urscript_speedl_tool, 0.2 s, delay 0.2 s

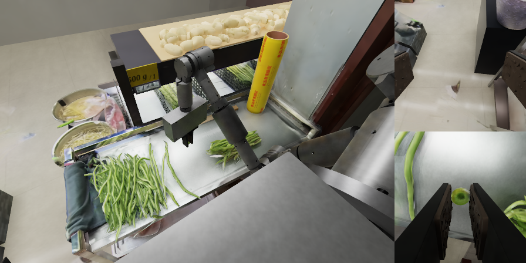R -36 543 429, 0 100 0, 71 0 70, 14. L -606 676 51, -45 61 66, 83 2 55, 78. Base. Head -32 49. Camera 661, 0 75 66, 100 0 0

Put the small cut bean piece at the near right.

speedl(in_tool([0.010, 0.233, 0.008, 0.03, -0.02, 0.41]), a=5) # right
rq_move(220) # right
speedl(in_tool([0.000, 0.000, 0.000, 0.00, 0.00, 0.00]), a=5) # left
rq_move(1) # left
set_base([0.000, 0.000, 0.00])
set_head([0.00, 0.00])
